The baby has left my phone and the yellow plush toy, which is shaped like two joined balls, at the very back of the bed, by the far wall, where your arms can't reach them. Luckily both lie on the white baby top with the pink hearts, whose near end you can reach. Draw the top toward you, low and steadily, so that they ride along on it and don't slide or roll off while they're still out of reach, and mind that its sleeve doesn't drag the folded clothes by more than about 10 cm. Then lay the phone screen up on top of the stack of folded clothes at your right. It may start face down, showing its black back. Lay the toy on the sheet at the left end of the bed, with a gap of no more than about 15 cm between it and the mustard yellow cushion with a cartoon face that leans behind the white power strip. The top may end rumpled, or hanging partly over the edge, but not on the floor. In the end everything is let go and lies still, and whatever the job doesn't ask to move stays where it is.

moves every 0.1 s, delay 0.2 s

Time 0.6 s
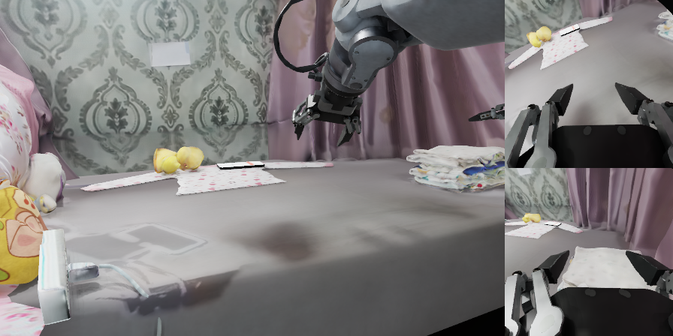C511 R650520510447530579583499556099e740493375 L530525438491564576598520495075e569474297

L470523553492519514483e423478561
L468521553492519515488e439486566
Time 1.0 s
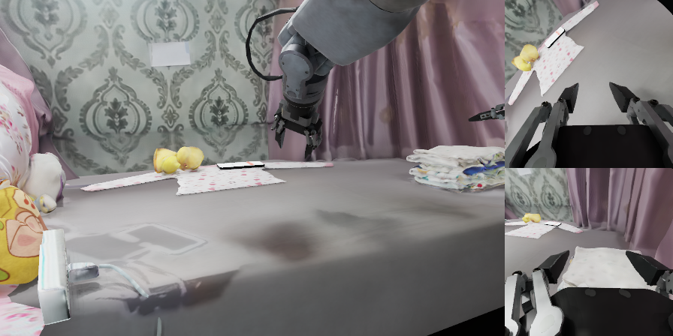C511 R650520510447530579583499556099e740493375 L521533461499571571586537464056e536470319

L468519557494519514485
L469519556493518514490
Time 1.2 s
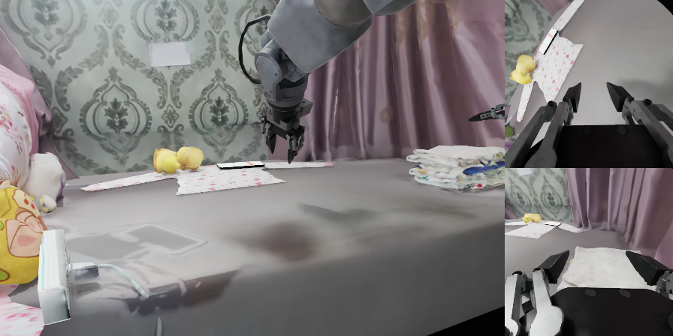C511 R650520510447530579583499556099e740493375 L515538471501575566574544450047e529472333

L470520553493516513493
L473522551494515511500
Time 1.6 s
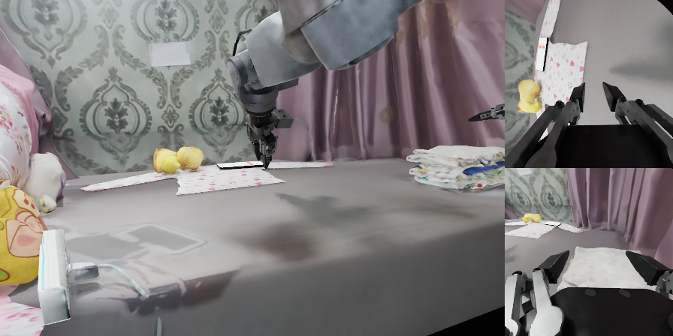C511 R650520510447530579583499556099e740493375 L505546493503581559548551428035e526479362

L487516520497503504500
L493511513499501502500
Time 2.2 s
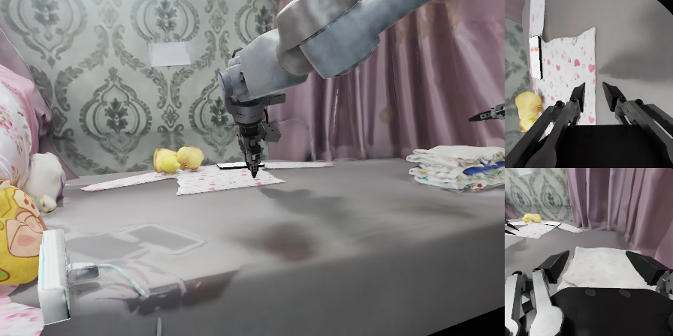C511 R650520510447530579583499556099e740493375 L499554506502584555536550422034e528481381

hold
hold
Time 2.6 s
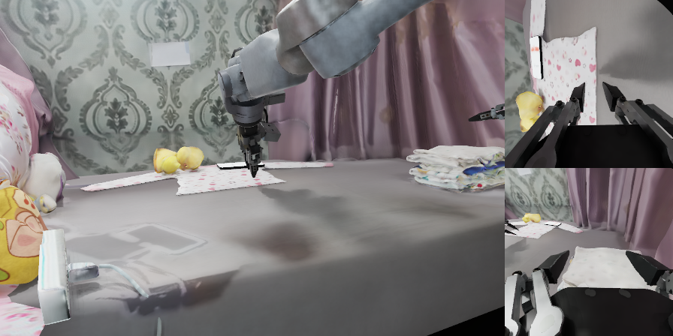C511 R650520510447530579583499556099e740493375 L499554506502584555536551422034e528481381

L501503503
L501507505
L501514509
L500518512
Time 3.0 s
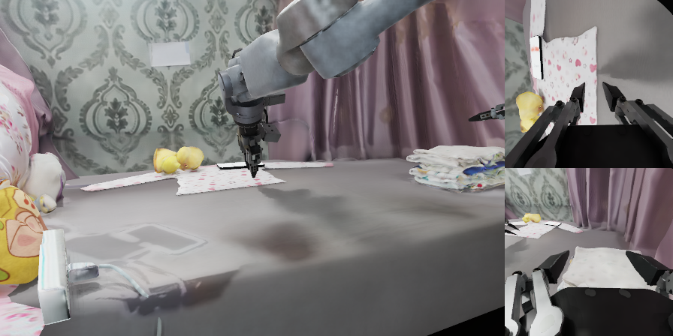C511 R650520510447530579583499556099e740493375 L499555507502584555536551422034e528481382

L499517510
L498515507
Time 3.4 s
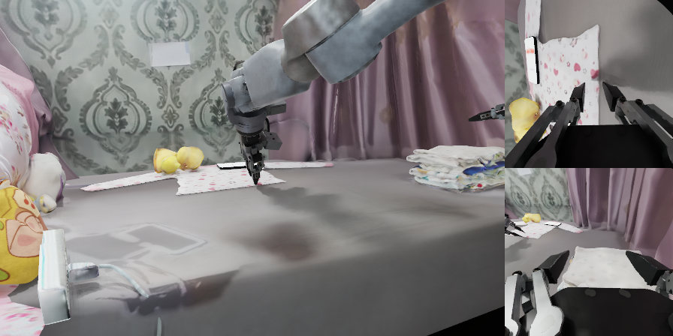C511 R650520510447530579583499556099e740493375 L500561512502583555536551422034e531482388

L499503501499500499465
L500502499499500499466
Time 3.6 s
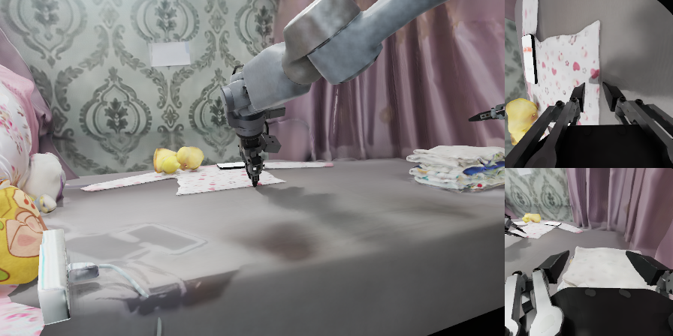C511 R650520510447530579583499556099e740493375 L499562513502583555536551422034e531482389

L499501498500500500477
L500500500500500500491
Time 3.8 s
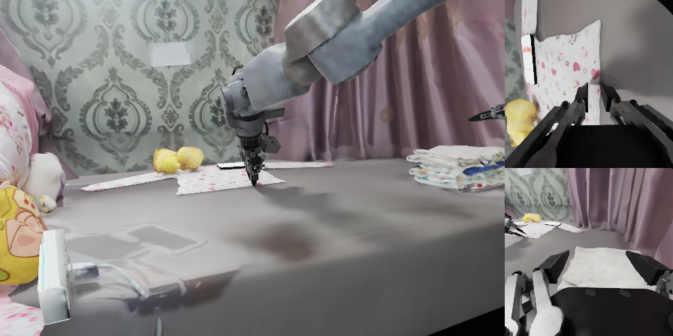C511 R650520510447530579583499556099e740493375 L499563513502584555536550421016e532482390

L500500499500500500491
L499501498500500500492
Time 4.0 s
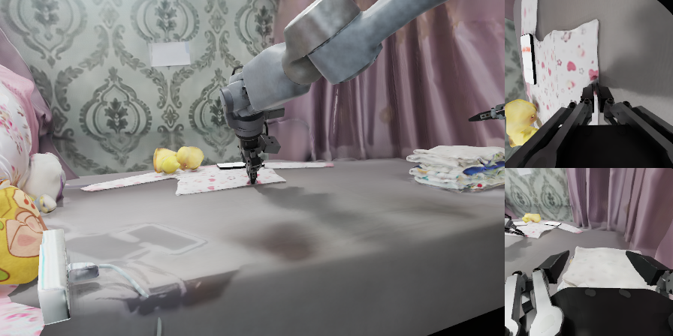C511 R650520510447530579583499556099e740493375 L499563513502584555536550421009e532482391

hold
hold
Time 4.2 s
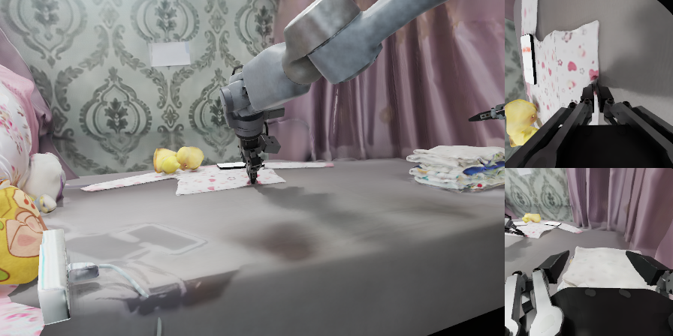C511 R650520510447530579583499556099e740493375 L499563513502584555536550421009e532482390

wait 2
L501500498
L501499497
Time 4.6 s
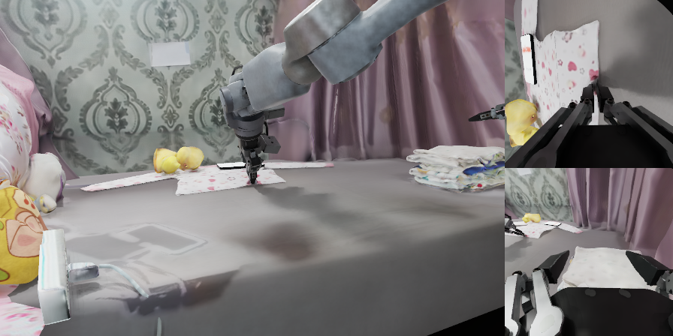C511 R650520510447530579583499556099e740493375 L499563513502584555536550421009e532482390

L504498493
L505498489
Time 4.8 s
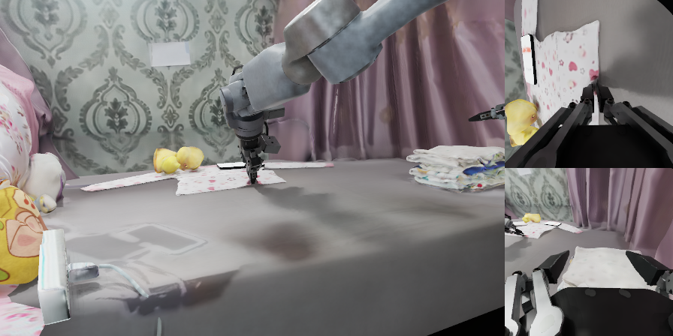C511 R650520510447530579583499556099e740493375 L499562512502584555535551421009e531482390

L509498482
L512498478
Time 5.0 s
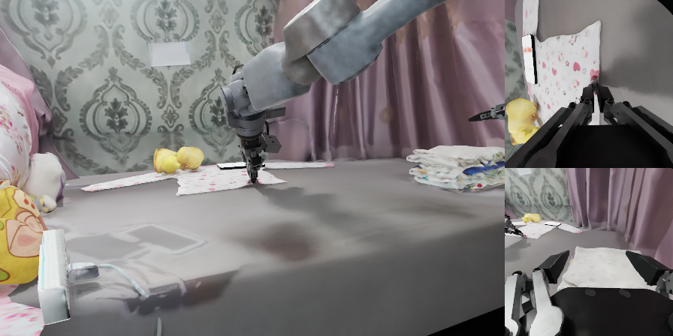C511 R650520510447530579583499556099e740493375 L500562511502583555536551422009e531483387

L514499474
L516499473
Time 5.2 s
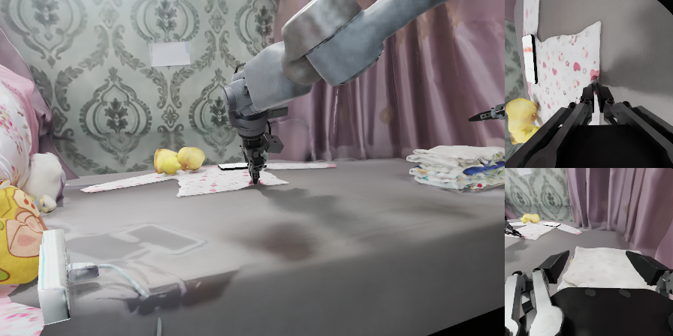C511 R650520510447530579583499556099e740493375 L501562507502584555536551422009e530483382

L517499472
L517499472
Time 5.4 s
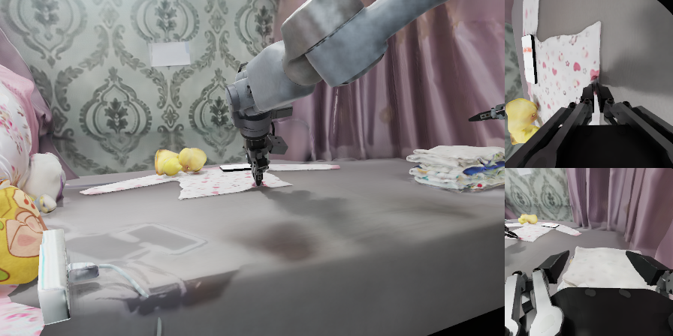C511 R650520510447530579583499556099e740493375 L504562501502584555536550421009e529483376

L517499472
L517499472
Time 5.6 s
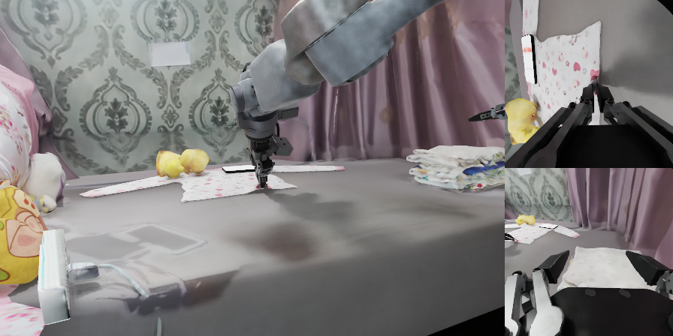C511 R650520510447530579583499556099e740493375 L506562495502584555536550421009e528483369

L517499471
L517499471
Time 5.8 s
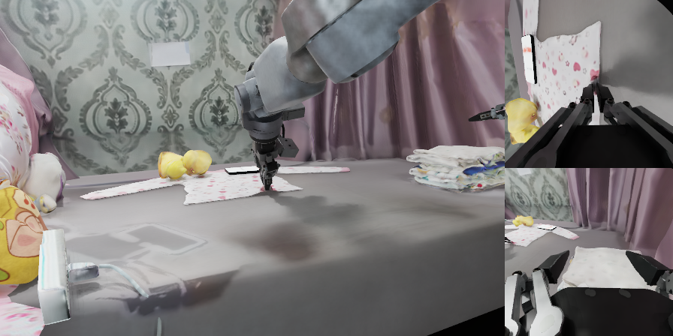C511 R650520510447530579583499556099e740493375 L509562489502584555536550422009e528482362

L517500471e502495470
L517500472e502494471
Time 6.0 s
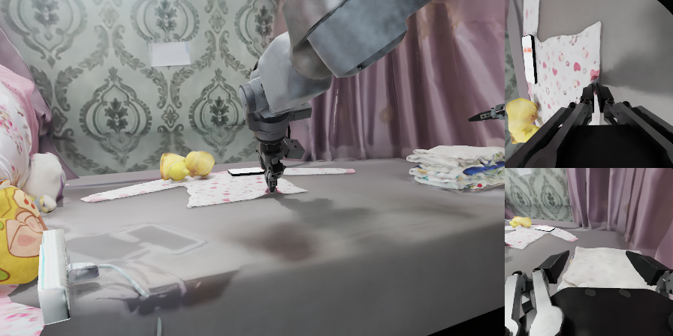C511 R650520510447530579583499556099e740493375 L512561484502584555536551422009e527481356

L517500471
L516499471
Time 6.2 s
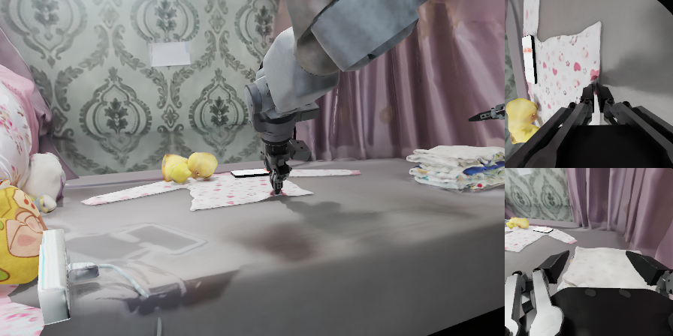C511 R650520510447530579583499556099e740493375 L515561478502584555536551422009e527479350

L516499471
L516500471
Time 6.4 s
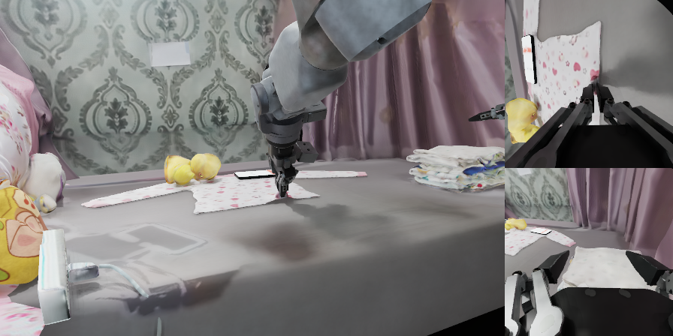C511 R650520510447530579583499556099e740493375 L518561472502584555536551422009e527477344

L516500470
L517501470
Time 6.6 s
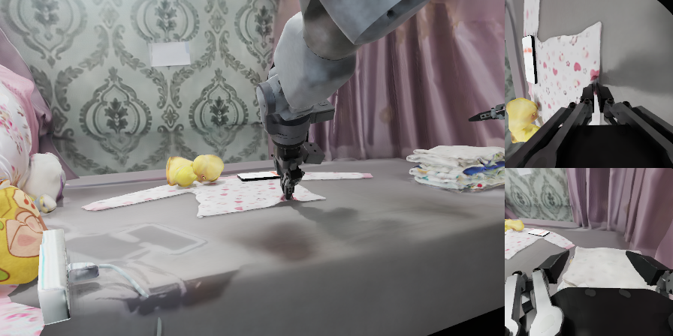C511 R650520510447530579583499556099e740493375 L520561466502583555536551422009e527473339

L517501470
L517500470
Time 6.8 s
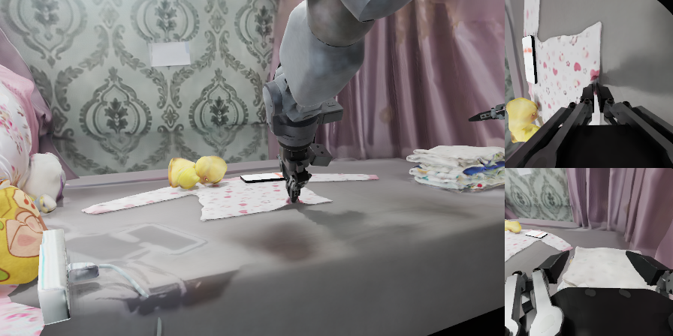C511 R650520510447530579583499556099e740493375 L523561460502583555536551422009e527469334

L516500470
L516500470e499475484
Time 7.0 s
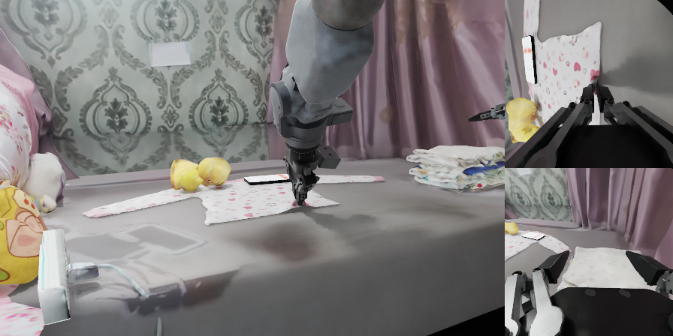C511 R650520510447530579583499556099e740493375 L526561454502583555536551422009e526464330

L516501469e499474486
L517501469
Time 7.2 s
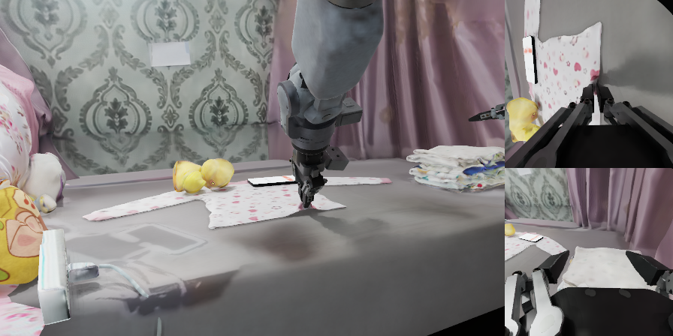C511 R650520510447530579583499556099e740493375 L529561448502583555536551422009e526458327

L516501469
L516501469
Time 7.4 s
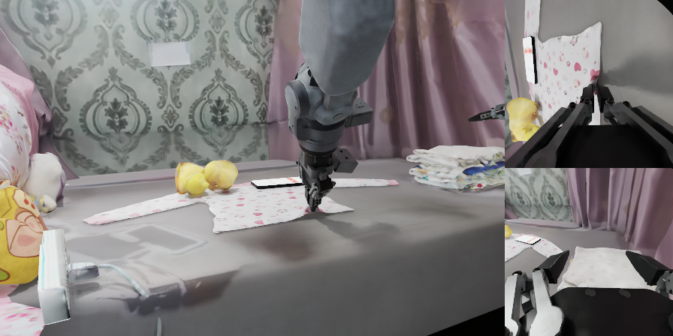C511 R650520510447530579583499556099e740493375 L532561442502583555536551422009e525452324

L516502469
L517503468
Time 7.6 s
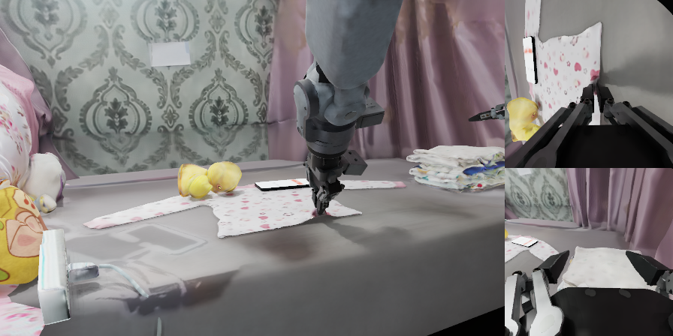C511 R650520510447530579583499556099e740493375 L534561437502583556536551422009e524445324

L516503471
L514502474
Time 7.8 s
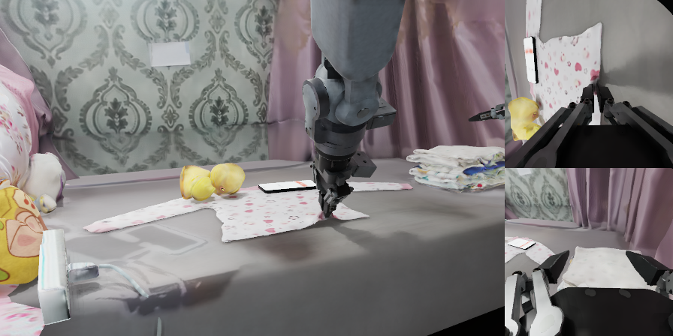C511 R650520510447530579583499556099e740493375 L537561431502583556536552422009e522438325

L510501481
L507502487
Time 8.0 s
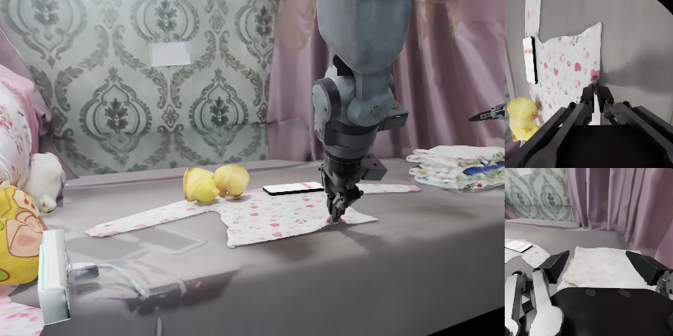C511 R650520510447530579583499556099e740493375 L540561426502583556536551422009e521432327

L504502494
L502501497
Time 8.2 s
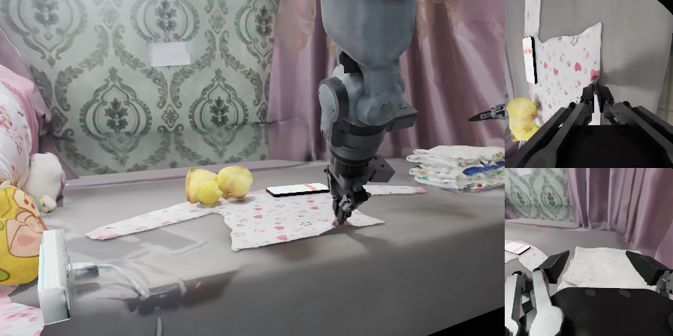C511 R650520510447530579583499556099e740493375 L541561423502583555535551422009e520429328

L501501498
L501501498
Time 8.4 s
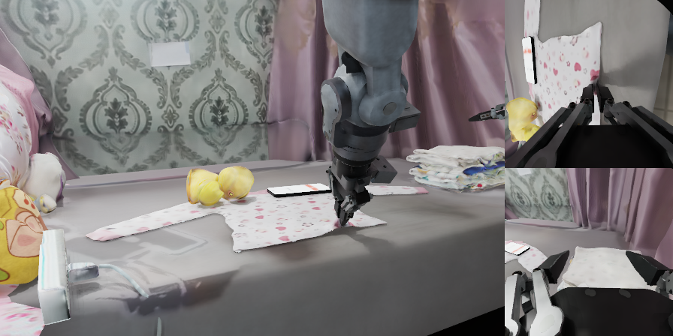C511 R650520510447530579583499556099e740493375 L542561422502583555536551422009e520428328

L501501498
L501501498
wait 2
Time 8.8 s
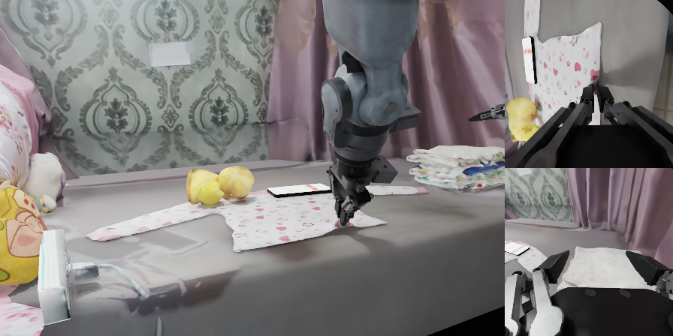C511 R650520510447530579583499556099e740493375 L542561422502583555536551422009e520428328

hold
hold
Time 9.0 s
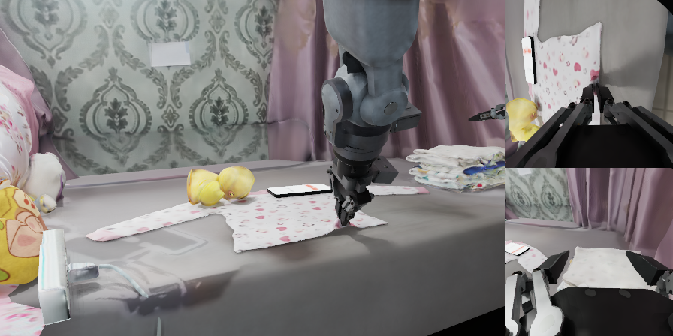C511 R650520510447530579583499556099e740493375 L542561422502584555536551421009e520428328

R493501499500497499500 L500499499500500500519
R485503498499495498500 L500498499500500500519
R468506496499489497500 L499493497500500500538
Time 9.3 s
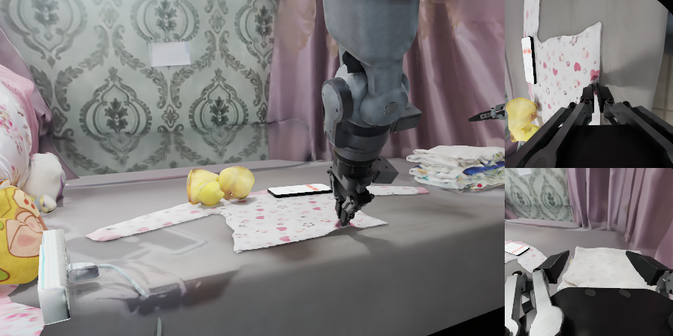C511 R649520509446530579582499557099e740493376 L542561421502584555536551421010e520428329

R454508493499484496500e511512541 L498486496500500500527
R442510492498479494500e509517557 L491477502499498500537
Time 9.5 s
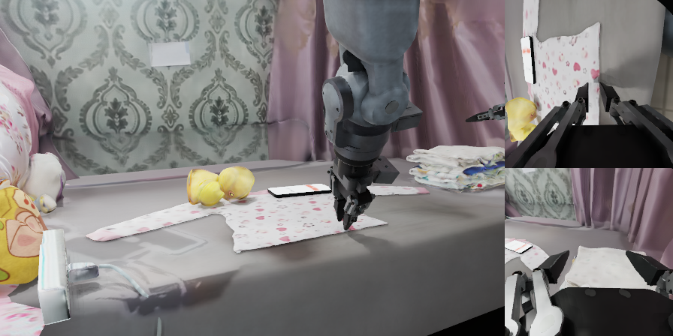C511 R645521509443532576579498561099e741494379 L542561421502584555536550421027e520426329

R433512490497476493500 L485471510498495500524
R430511491498476493500 L472467529497492501535
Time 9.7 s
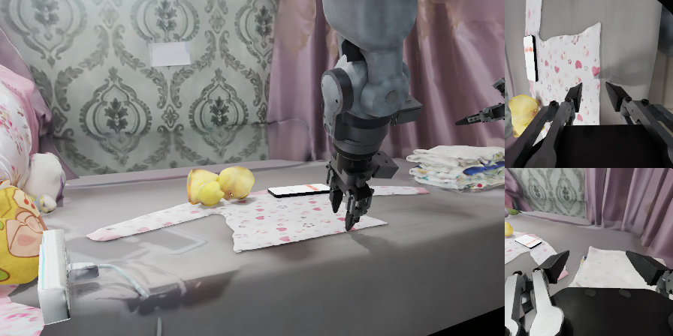C511 R635523507435535567571496570099e743497388 L541558419502584554537549421049e519421332

R430512491498476492500 L464467540496489501524
R431514492498476492500 L457465549497488501524
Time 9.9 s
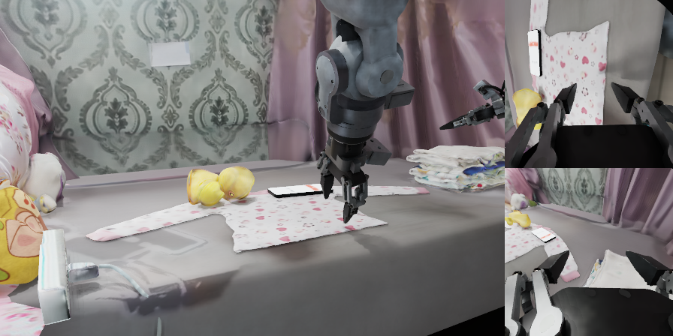C511 R622525504426540554557495582099e742501401 L537553421500586551541546421069e519415334

R432514493498476493500 L455467548497488501513
R434520493498477493500 L453472548498488501507e513608468
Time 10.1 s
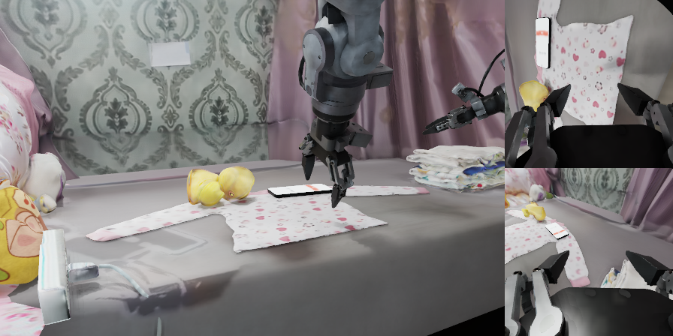C511 R608528502420545540542494591099e738504416 L530547429496588547547543423088e520416333

R436523493498479493500 L453478546498489501500e517628486
R437528492498480493500 L453484549499488499500e512609520
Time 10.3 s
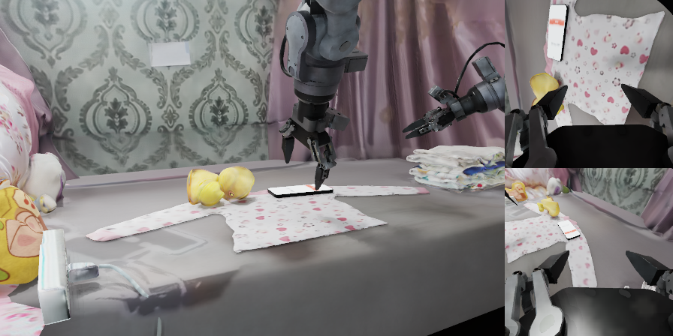C511 R594530500417549525526493596099e731506431 L522541437492590543552540425097e521429329

R438530493498481493500e446491558 L450482553500489500500
R439532494498481493500e441486554 L453488544498491501500
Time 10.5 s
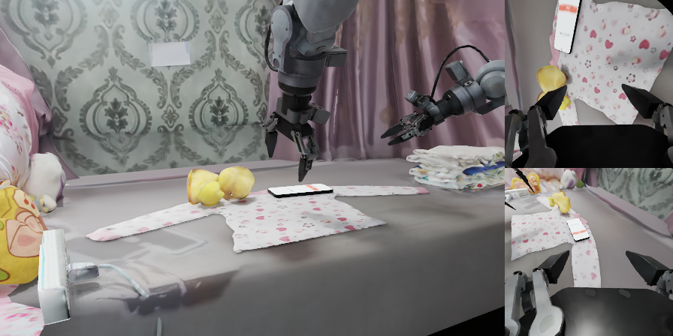C511 R581534498416553512510494599099e721506443 L514539444489591539557538427097e524452327

R440532494498481493500 L457490541498492501500
R447530495498483493500 L467492530499493500500
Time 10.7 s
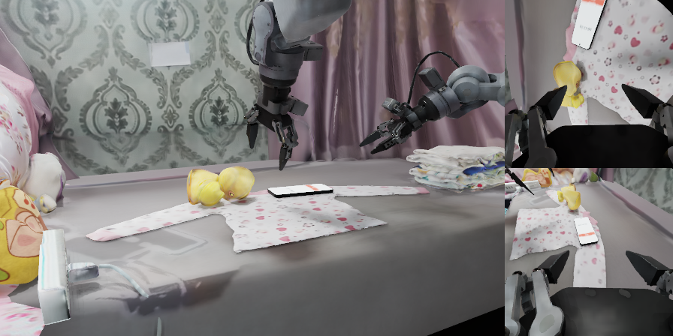C511 R568540496417556500496495600099e710504454 L505536454486592537562537431097e524465336

R454528497498486494500 L476495520499495500500
R470521501499491495500 L487498509
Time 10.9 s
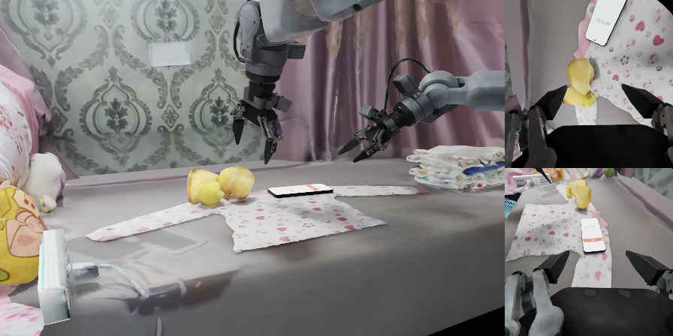C511 R556545493420559488482497598099e697501462 L498534461484592535565536433097e523469345

R482516501500494496500 L496498505
R494510502500497498500e488489510 L498498501
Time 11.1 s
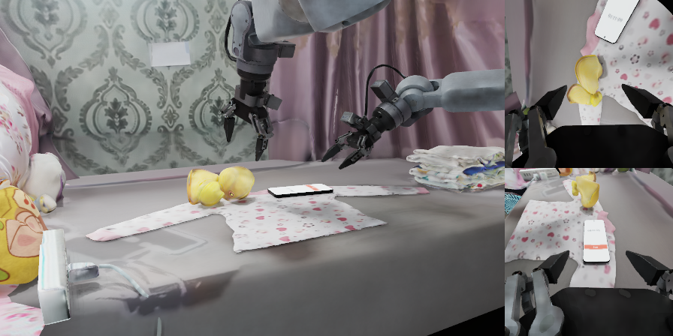C511 R547549492424561480473499596099e685497467 L494534464483593533567536435097e522471350

R498505501e497494507 L498498502
R502503502 L498498502
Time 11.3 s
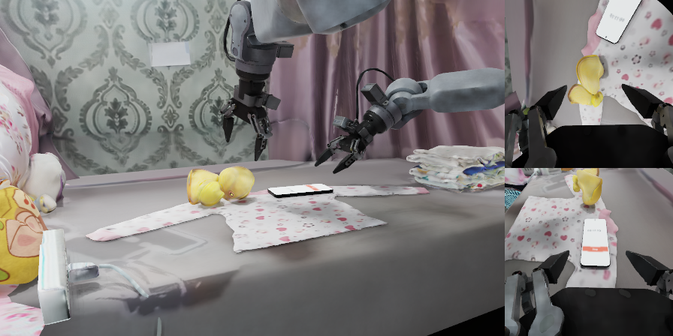C511 R544551492426563477470499595099e680495469 L493534464483593533567535435097e522471350

R501501502 L498498502
hold
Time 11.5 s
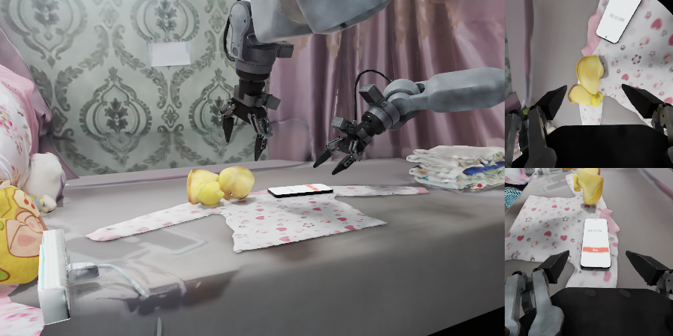C511 R544552492426563476469500595099e679494470 L493534464483593533567536435097e522471351

hold
hold
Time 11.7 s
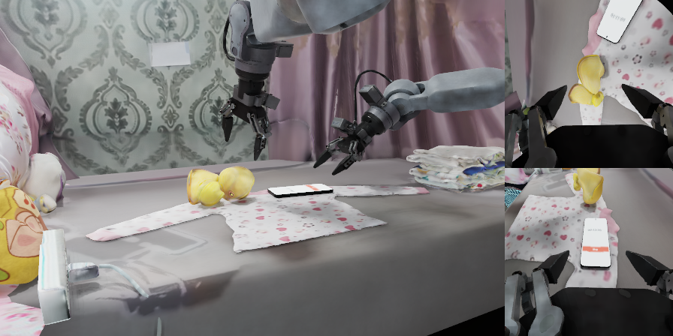C511 R544552492426563476469500595099e679494470 L493534465483593533567536435097e522471351

hold
R494505498 L498506503500501500500
R488510496500501500500 L496512505500503500500
R479518492500502500487 L494524509500505500500
R474523490500502499487 L491532512500506500500
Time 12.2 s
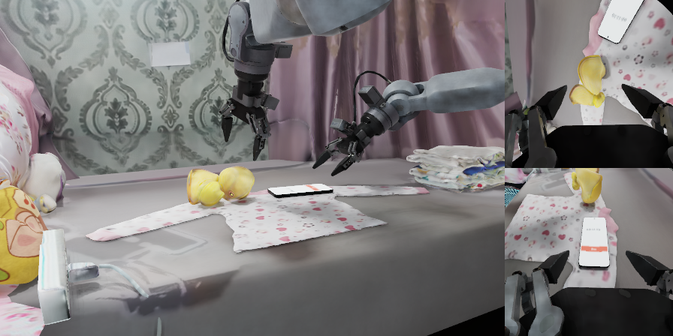C511 R543553492426563477470499595099e678494470 L492535466483593534566536434097e523472352

R478523490500501499490e474493498 L492537513500504499500
R482519494e478490501 L492537512
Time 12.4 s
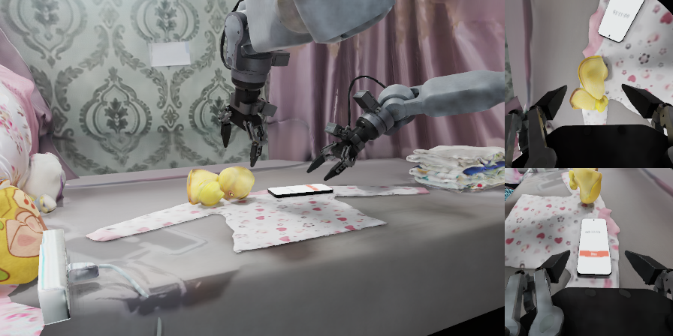C511 R538556491426563478471499596093e674494468 L491540468485592535563536431097e523474354

R491514499 L493532510
R494509498 L495528508
